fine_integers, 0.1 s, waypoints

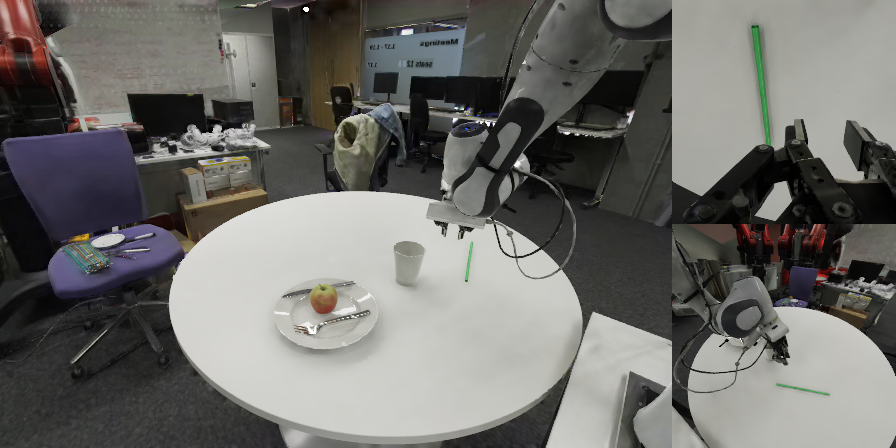R 514 -271 128, 13 -36 -92, 95 31 2, 36. Camera 179 563 567, 62 -65 -44, -72 -69 -1
51401,-27127,12761,16532,22616,-3077,3576

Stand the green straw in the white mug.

47720,-33408,7761,16226,22936,-3197,3413
